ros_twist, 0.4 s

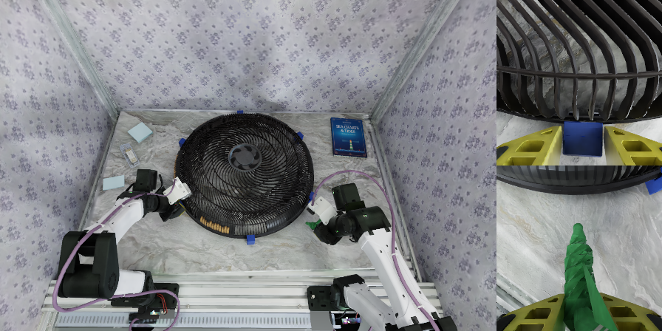R 182 -242 128, 21 19 -96, 67 -74 0, 18. L 289 237 42, 34 -40 -85, -80 -60 -3, 27. Camera -92 4 968, 51 -1 -86, 2 -100 2

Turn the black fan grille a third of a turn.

right_twist: {linear: {x: 0.000, y: 0.000, z: 0.000}, angular: {x: 0.00, y: 0.00, z: 0.00}}
right_gripper: {position: 0.000}
left_twist: {linear: {x: -0.121, y: -0.147, z: 0.008}, angular: {x: -0.01, y: -0.09, z: 0.66}}
left_gripper: {position: 0.000}
